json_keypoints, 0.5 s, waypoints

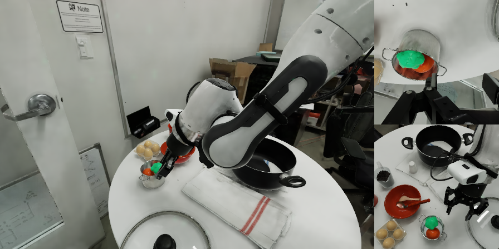R 788 184 133, 45 17 -88, -46 88 -7, 59. Camera 454 509 533, 51 -73 -46, -81 -58 1
{"arm": {"points": [733.8, 164.1, 237.6, 806.5, 149.2, 135.4, 769.9, 219.1, 129.7]}}

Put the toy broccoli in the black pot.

{"arm": {"points": [798.9, 105.3, 193.4, 891.8, 113.1, 109.6, 848.0, 169.7, 97.7]}}
